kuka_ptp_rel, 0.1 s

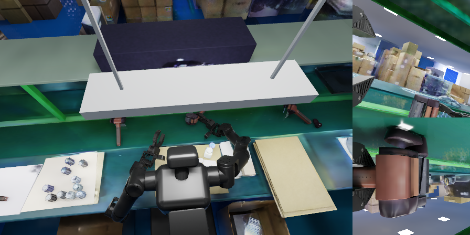R joints -47 -46 74 -49 36 -32 -37, 614 -212 71, 75 66 -3, 4 1 100, 30. L joints 32 32 -8 -134 -54 -1 8, 402 112 195, 90 -41 16, 2 -33 -94, 67. Camera -192 35 1347, 53 -4 -85, -9 -100 -1

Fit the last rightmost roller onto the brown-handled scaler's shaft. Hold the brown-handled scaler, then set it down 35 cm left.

R: PTP_REL {A1 -0.10, A2 0.14, A3 -0.10, A4 0.16, A5 -0.10, A6 -0.09, A7 -0.45}
R: GRIP(0.0)
L: GRIP(68.3)
